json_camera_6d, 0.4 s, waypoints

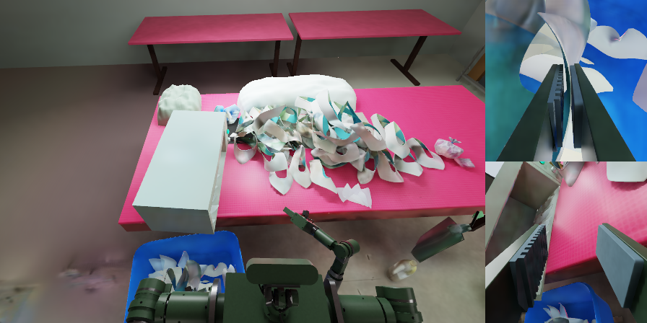R 216 235 1068, -53 -36 77, 63 44 64, 37. L -240 642 1124, -5 15 99, 94 -34 10, 6. Camera 1132, -1 -65 -76
{"right": {"position": [0.216, 0.235, 1.068], "rotation": [0.567, -0.823, 0.012, 0.628, 0.442, 0.640], "gripper": 0.037}, "left": {"position": [-0.240, 0.642, 1.124], "rotation": [-0.351, -0.928, 0.125, 0.935, -0.340, 0.102], "gripper": 0.006}}

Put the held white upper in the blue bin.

{"right": {"position": [0.214, 0.237, 1.070], "rotation": [0.568, -0.823, 0.022, 0.625, 0.449, 0.638], "gripper": 0.036}, "left": {"position": [-0.259, 0.666, 1.117], "rotation": [-0.320, -0.938, 0.132, 0.942, -0.299, 0.156], "gripper": 0.000}}
